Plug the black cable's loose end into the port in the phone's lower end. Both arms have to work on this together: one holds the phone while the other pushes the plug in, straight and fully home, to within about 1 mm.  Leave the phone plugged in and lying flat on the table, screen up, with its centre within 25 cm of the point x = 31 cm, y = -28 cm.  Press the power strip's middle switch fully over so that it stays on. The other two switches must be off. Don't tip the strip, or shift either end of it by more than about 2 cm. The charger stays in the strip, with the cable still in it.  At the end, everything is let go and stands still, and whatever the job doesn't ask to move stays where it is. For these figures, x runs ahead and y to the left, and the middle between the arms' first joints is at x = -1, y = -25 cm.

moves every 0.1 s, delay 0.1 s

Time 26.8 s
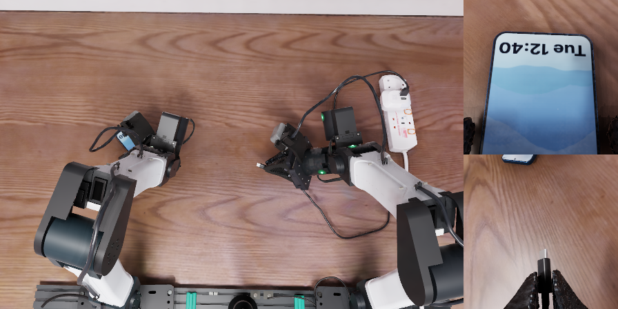C571 R518708314421560507532532589008 L444725334457578546573500569091

L501504498
L501504498
L501504498
L501503498
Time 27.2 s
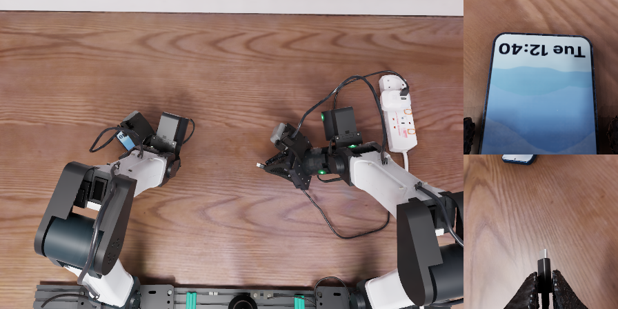C571 R518708314421560507532532589008 L444725334457577546573500569091

L501503498
L501503498
L501502498499501499460
L501502498499501499460
L500501497499501500460
L500501497498501500460
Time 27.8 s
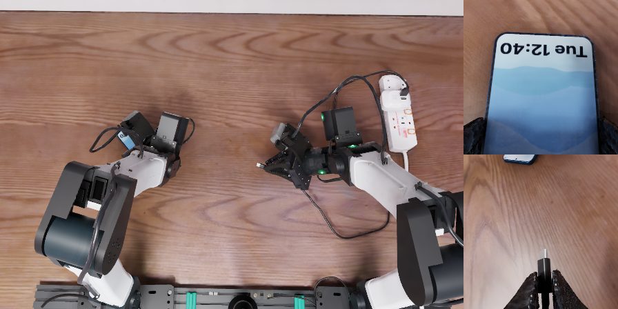C571 R518708314421560507532532589008 L444725335457577546573499569075

L500501497498501500460
L500501497
L500501498
L500501498
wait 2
R501500499 L500492498
R502500497 L501483499499502500490
R503500496500501500493 L503478499500506501490
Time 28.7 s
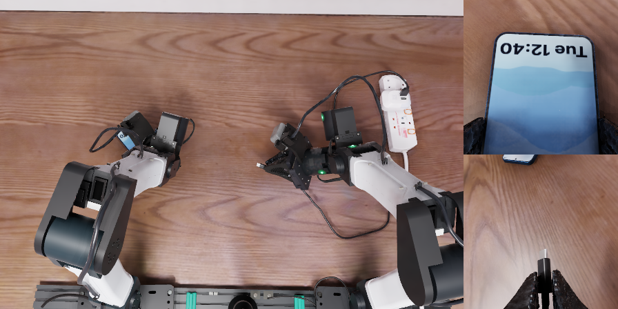C571 R518708314421560507532532589008 L444725334457578545573501568076

R503500494 L508473504502509500490
R504500492499502500493 L512472506503514500490
R504499492 L516471509505518501490
R504498493 L519470510506522502490
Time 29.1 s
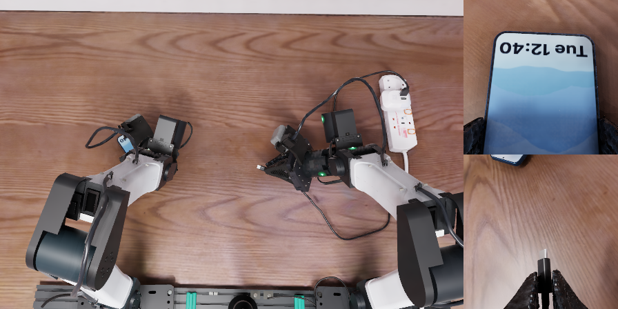C571 R519708313421560507532532589008 L444724329460581543580507560076

R504499493 L521469512506525503490
R504499492 L523468513507527503490
R504499492500502500493 L525466515508527503490
R504499493 L525465515509527503490
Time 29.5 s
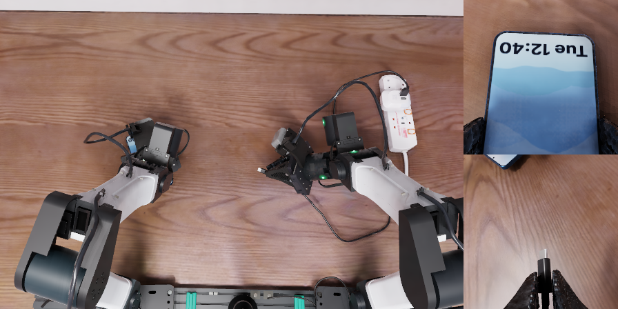C571 R519708311421560507533533589008 L449723326472583548593512534076

R505499493 L524464516510527503490
R505500493 L524464516511527503490
R505500493500502500493 L525464515511527503490
R506499493 L525464515511527503490
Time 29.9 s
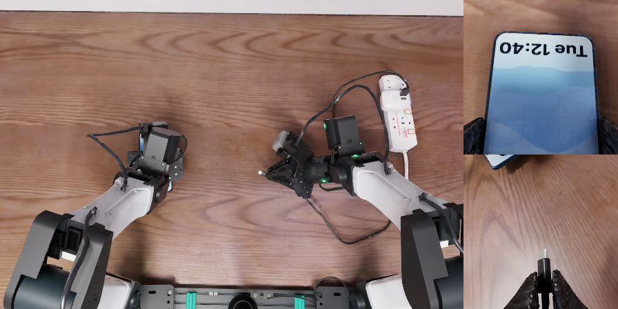C571 R519708309420560507533533588008 L454721325484583553599514507076

R506499493500503500493 L525463515512527503490
R506499494500503500493 L526464515513527503490
R506500494500503500493 L526465514513527502490
R507500494500503500493 L526466513512528502490
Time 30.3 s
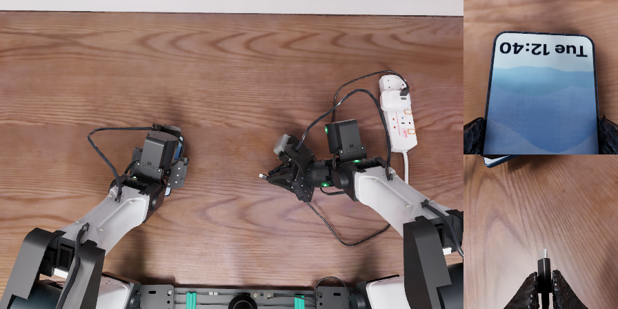C571 R520708307420560508534533588008 L459719324495583556597517483076

R507501494499503500493 L526467513513528502490
R507500495499503500493 L526467513514528501490
R507500495500503500493 L525468513514527501490
R507500494500503500493 L525468513514527500490
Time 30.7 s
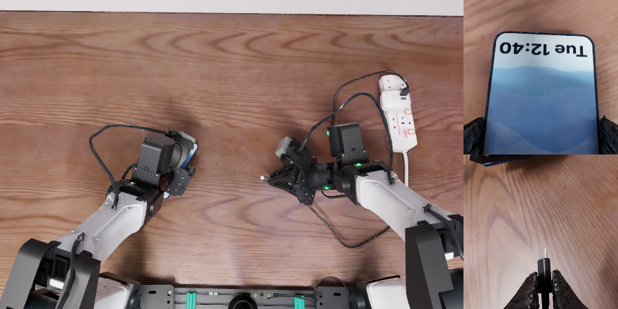C571 R520708306420560509535534588008 L465718322509583556587520456076

R506500494 L523468514514527500490
R506500494 L523468513515527500490
R507501494500503499493 L524468513515527499490
R507501494500503499493 L524469512516527499490
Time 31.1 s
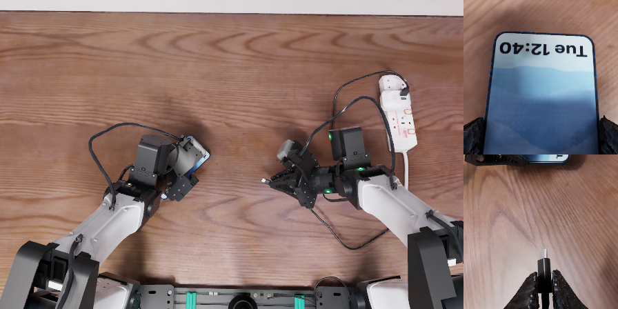C571 R521708304420560509535534587008 L470718320523582552571522434076

R507501494500503499493 L524469513516527498490
R507501495500503500493 L524470512516527498490
R507501494500503500493 L524471512515527498490
R505501495499503500493 L525473512515528498490
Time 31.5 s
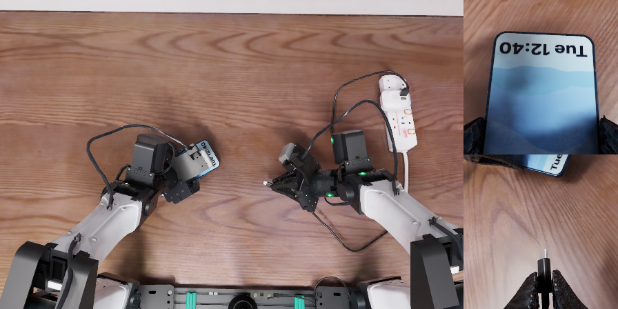C571 R522708303421560510537534587008 L476716318537579548551526418076

R503501496 L525473513515528498490
R501501498 L526470515515528497490
R499501498 L526467517516528496490
R496501499 L526467518517528495490
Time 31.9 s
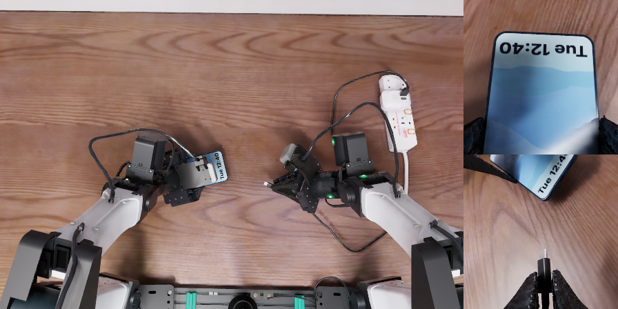C571 R522708303421560511538534586008 L480718315549578538526528408076

R495502500 L526468517517528494490
R492502499 L526469516517528494490
R492503499 L526468516517528494490
R492503500 L525468517517526493490
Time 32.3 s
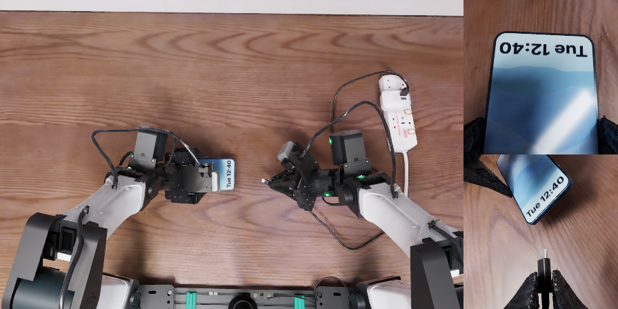C571 R520708304421559513539533586008 L486717313560576525500531405076

R493504501 L523469518516524493490
R494504501 L521470517515521493490
R496503501 L520471517515519493490
R497502501 L520472517515517493490
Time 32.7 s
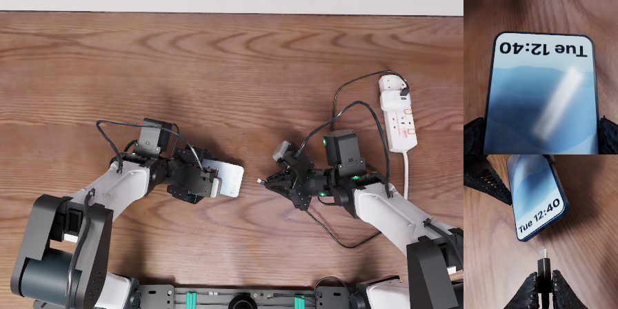C571 R518708304421560512539534586008 L490716312567573512478536409076

R498501501 L520472517514517493490
R498501501 L519473516513514493490
R499501501 L516473518512510493490
R499501501 L514474518511506494490
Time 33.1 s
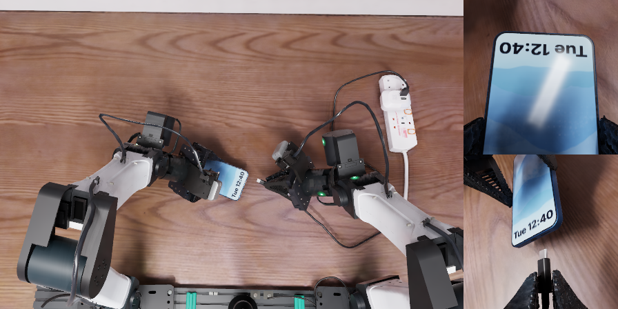C571 R518708304421560512539534585008 L492716311570571506467540415076

L513475518509503495490
L512475518508502495490
R499499502 L512475518508501495490
R499499502 L512475518508501495490
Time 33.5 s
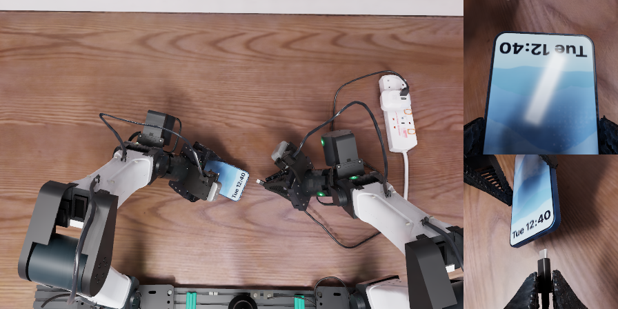C571 R518709304421560512539534585008 L493715312571570506466542416076

L510479514506501496490
L507484510505500497490
L504489506503500498490
L502492503
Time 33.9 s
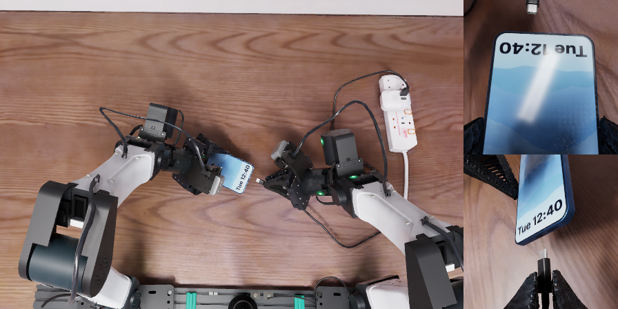C571 R518709305421560512539534585008 L495711315573568508466546418076

L501494503
L500495502
L499498500
hold
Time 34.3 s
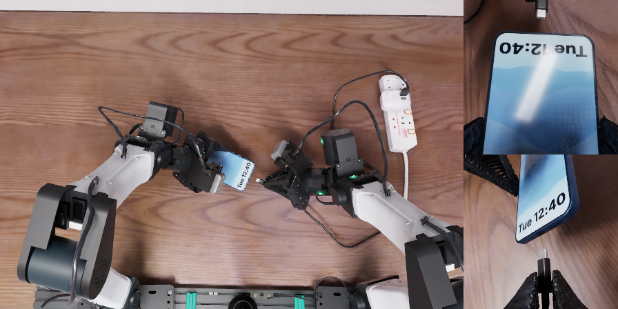C571 R518709305421560512539534585008 L495709316574567509467548419076

hold
hold
hold
hold
hold
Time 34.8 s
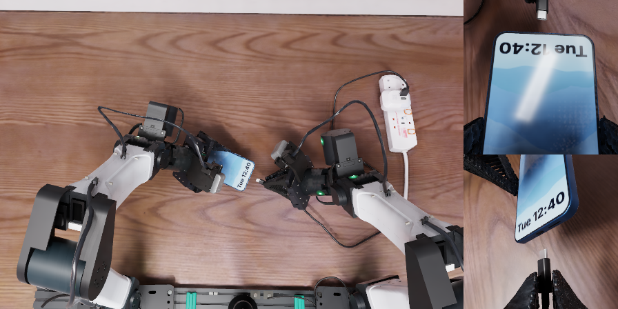C571 R518709305421560512539534585008 L495709316574567509467548419076

R497500500
R494500501
R495501501
R495501501
R495501502
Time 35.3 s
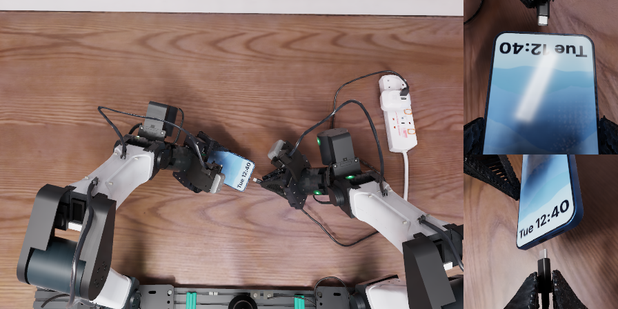C571 R516709305421560512539534586008 L495709316574567509467548419076

R496501501
R499501501
hold
hold
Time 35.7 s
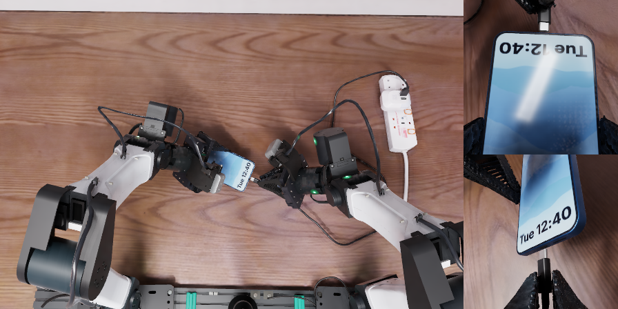C571 R515709305421560512539534586008 L495709316574567509467548419076

R500501501
R499501501
R498501501
R497500501
R497500501
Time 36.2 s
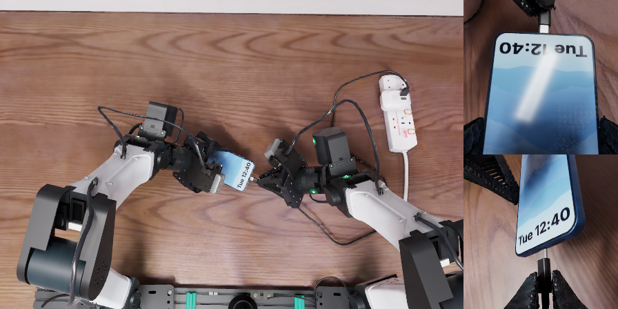C571 R514709306421560512539534585008 L495709316574567509467548419076

R498500502
R498500502
R497499502
R497499501
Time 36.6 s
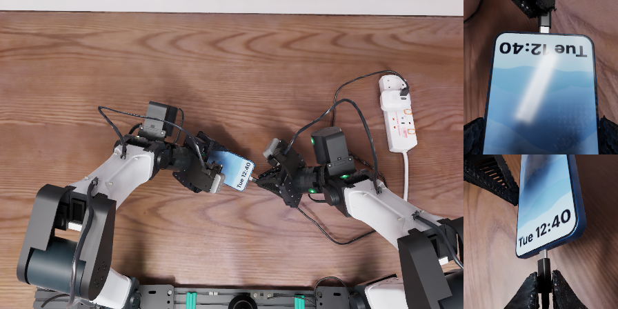C571 R514709306421560512540535585008 L495710316573567509466548419076

R498499501
R498498501
R498498501
R498498501
R498498501
R499498501
R499498501
R499498501
R499498500
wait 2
R499499500
R498499501
R497499501
R496499501
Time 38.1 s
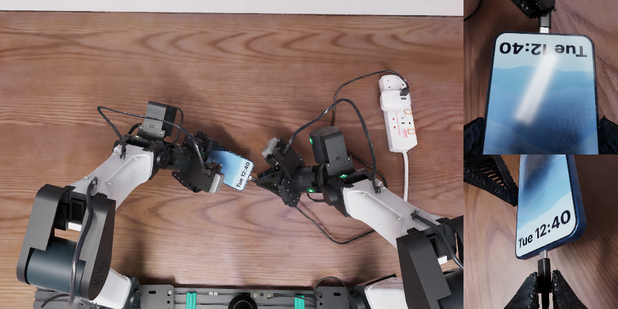C571 R513709306421561513540534585008 L495710316573567510467548419076

R495499502
R494499502 L502500499
R495499502 L502500499
R496499501 L503500499
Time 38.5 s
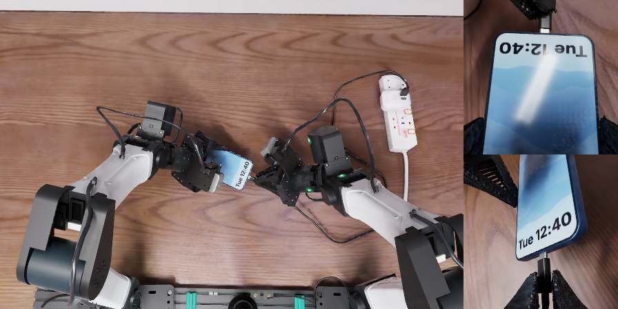C571 R512709307421561513540534585008 L494710316573567510467548419076

L502500499
hold
hold
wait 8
R500499500500499501517
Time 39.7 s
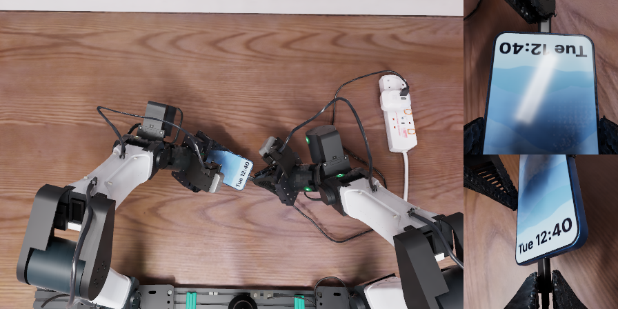C571 R512709307422561513540534585008 L494710316573567510467548419076

R501499500500499501517
R502500500500500501512
R504502499 L496502503
R513495498 L495503504
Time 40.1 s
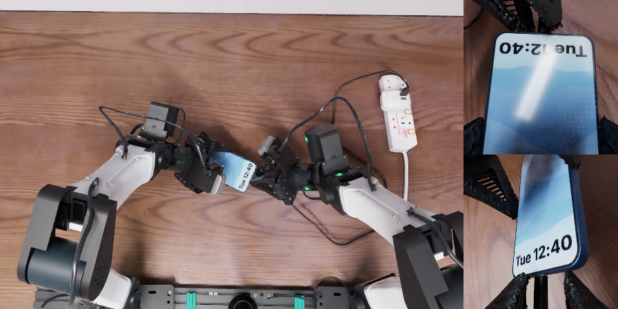C571 R511709307421560512539534586023 L496709315575566508466548419076

R522488496 L495503503
R529482495 L494508503494498505490
R533477498503501500500 L492515505488497509490
R538482505505508498500 L492520508484497512490
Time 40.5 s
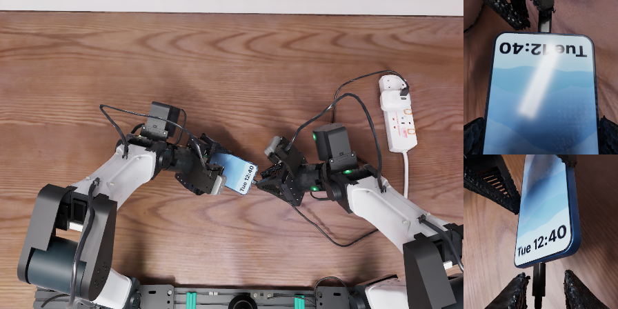C571 R516704305421560509539538584023 L497709313575566502465541416076

R543488511506515495500 L492524509483497514490
R547494513504521493500 L491526508483498515490
R551502510500524490500 L491527508483498515490
R554509507497527489500 L491528508484498514490
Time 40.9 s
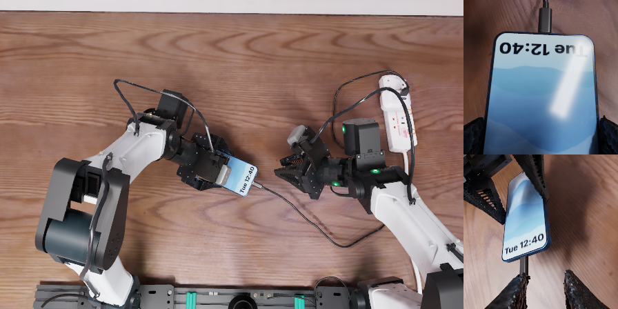C571 R525697311423559525549528583023 L497712313569572489462522410076

R555513506495528489500 L490529507485498513490
R556514506495529489500 L490529505488498512490
R556514506495530490500 L490529504491499511490
R557515505494531490500 L490527503494499510490
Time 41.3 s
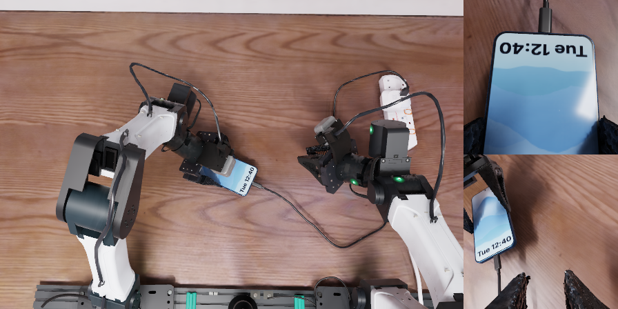C571 R538693317436563544569522569023 L497718314563574477461504408076

R557514505494531490500 L490526502496499508490
R559516506495531490500 L489522502498499507490
R560516507495531490500 L490520502499499507490
R547517502495524492500 L490517503499499507490
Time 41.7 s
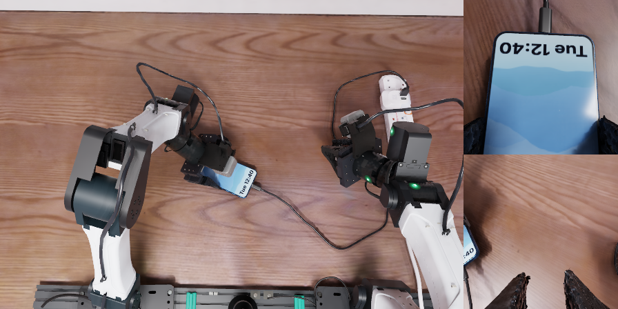C571 R551692322453566559585516550023 L497722314561574474461500408076

R547518501495523493500 L490516502499499506490
R551518504496525493500 L490516501498499506490
R547520502496522493500 L490514501499499506490
R549525501494523493500 L490514502499499506517
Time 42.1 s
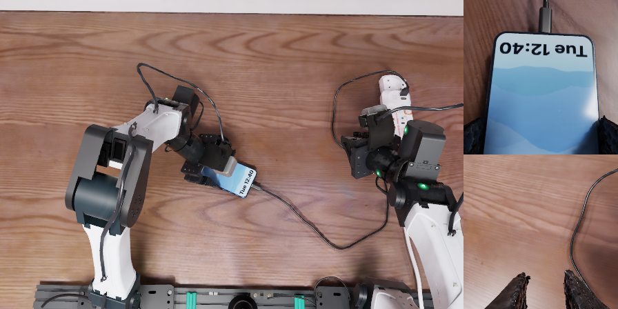C571 R563692327470566569594510531023 L497723314561575474461499408076

R553527502494524493500 L490514501499499506517
R550527500494523494500 L491512502499499506515
R552527500494524494500 L492510501500500505500
R554526501494525494500 L494507501500500504500
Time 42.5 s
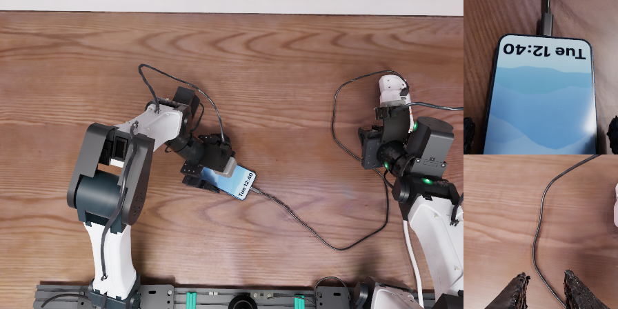C571 R573694332483566573598506518023 L496725314559576473462497408091

R551526498493524494500 L496504501
R553523499494525494500 L496504501
R556518503496526493500 L496504500
R553516501497524494500 L497503499
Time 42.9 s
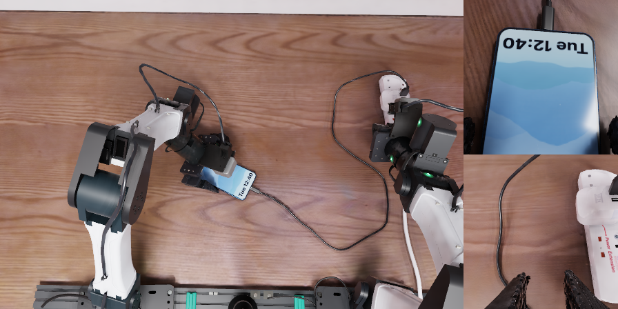C571 R583698336498567574600502501023 L496725315558577473461497408091

R555516501497525493500 L497503499
R556515501497525493500 L497503499
R553515500496524494500 L497503499
R549516498496523494500 L498503499
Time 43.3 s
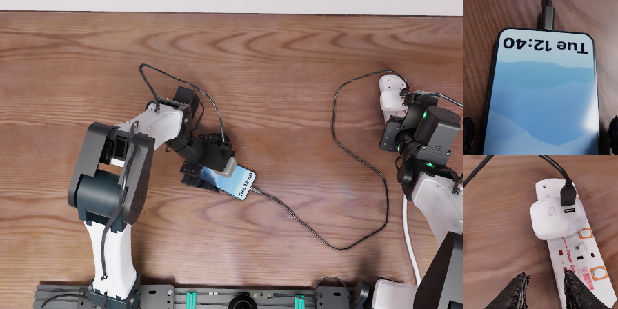C571 R596701342515565574598498482023 L496725315558577473461497408091

R544515498496521495500 L498503499
R541516496496519495500 L498503499
R537514493496517496500 L498502499
R532514492496515496500 L498502499
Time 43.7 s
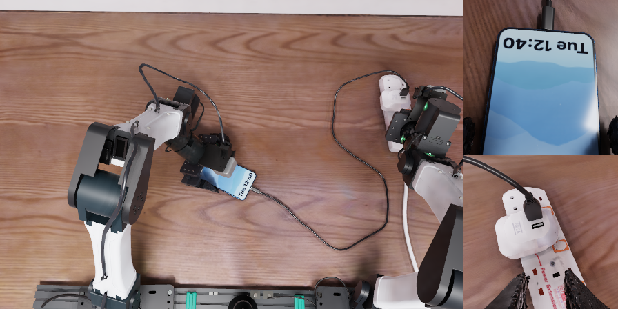C571 R602704346525565572596495471023 L496725315558577473461498408091

R528514492497513496500 L498502499
R525515491496512497500 L498502499
R523516490495511497500 L498502499
R522515491496510497500 L498502499
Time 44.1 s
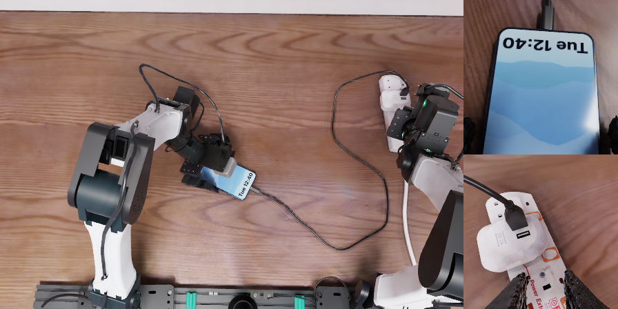C571 R605706348529564571594494467023 L496725315558577473461498408091

R521514491496510497500 L498502499
R520514490496509498500 L498502499
R519511489496509498500 L498502499
R518509488496508498500 L499502499
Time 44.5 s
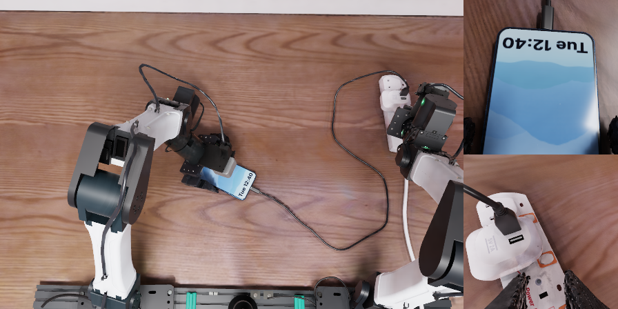C571 R606708349531564570593494465023 L496725315558577473461498408091

R517508487496508498500 L498502499
R517508486496508498500 L498502499
R517509486496508498500 L498502499
R517509485496508498500 L499502499
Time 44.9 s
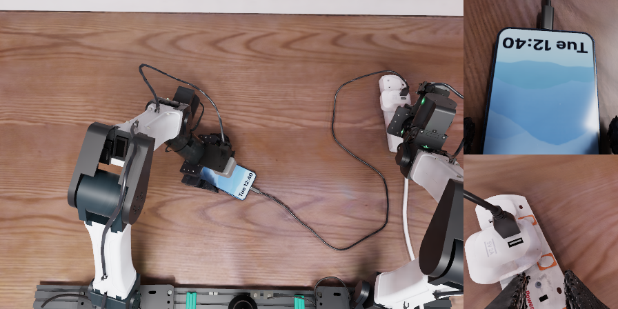C571 R607708350532564570593494464023 L496725315558577473461498408091

R514509487496506498500 L499502499
R511509488496505499500 L498502499
R506509490497503499500 L498502499
R501508493 L499502499
